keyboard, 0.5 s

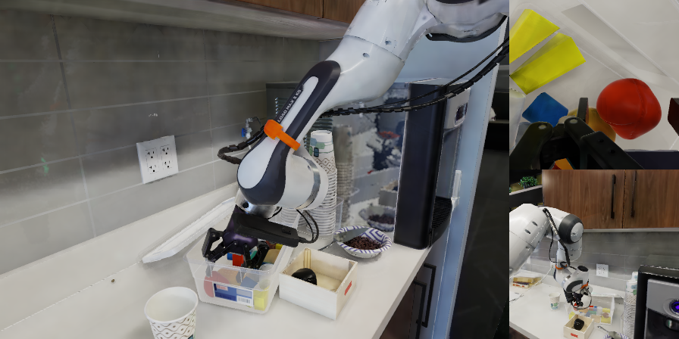R -82 433 623, -40 91 -10, -87 -41 -26, 69. Camera 488, -1 29 96, 100 3 0

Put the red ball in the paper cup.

> f1
